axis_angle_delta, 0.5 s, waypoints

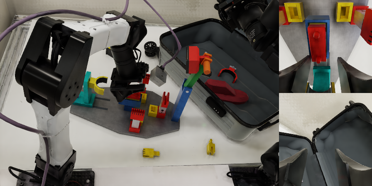R 371 -188 375, 99 8 7, 1 -71 70, 50. L 254 124 102, -8 -29 -95, -98 19 3, 46. Camera -252 190 710, 63 -15 -76, -8 -99 13

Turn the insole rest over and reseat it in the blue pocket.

right position: -13.6 5.1 4.2; rotation: 0.38 -0.42 0.82 27.5; gripper: 7.1
left position: 0.5 -0.7 0.1; rotation: -0.95 -0.29 0.04 1.9; gripper: 0.2
